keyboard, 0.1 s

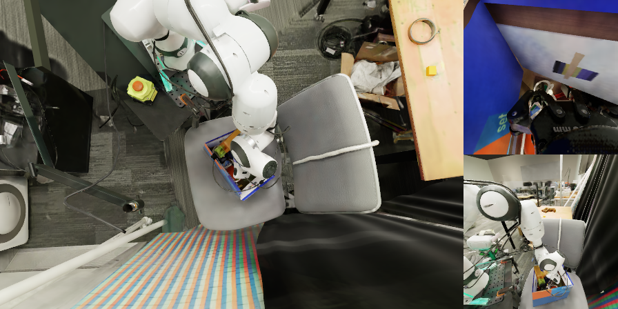R -45 1222 150, -51 79 33, 71 17 68, 48. Camera 942, 0 100 9, 100 0 0

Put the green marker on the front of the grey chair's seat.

> x1
